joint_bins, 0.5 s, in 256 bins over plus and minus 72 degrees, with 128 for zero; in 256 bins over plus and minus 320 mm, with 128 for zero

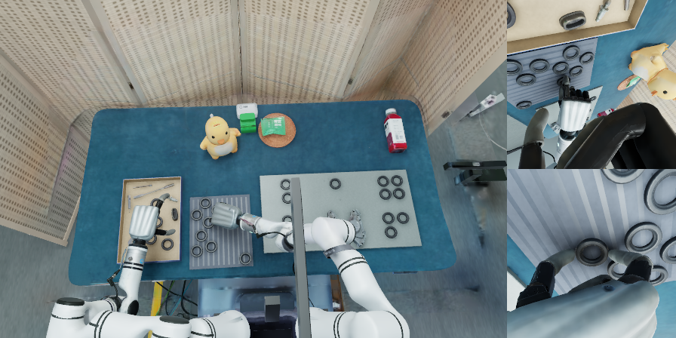R joints 90 -113 1 -58 -60 32 -34, 364 134 16, 20 -6 -98, 29 96 0, 44, tips 23 95 120, 19 131 142, -2 80 88, -16 86 79, -35 85 78. L joints -13 -69 -3 -95 87 81 5, 360 317 178, 40 -61 -68, 90 12 42, 102, tips -9 63 143, -4 154 153, 10 74 84, 22 85 73, 39 88 65. Camera 58 49 1342, 36 -2 -93, -4 -100 0

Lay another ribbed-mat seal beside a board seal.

129 131 129 124 131 128 126 82 128 129 127 128 127 128 128 128 128 128 128 128 128 128 128 128 128 128 128 128 128 128 255 128 128 128 128 128 128 128 128 128 128 128 128 128 128 128
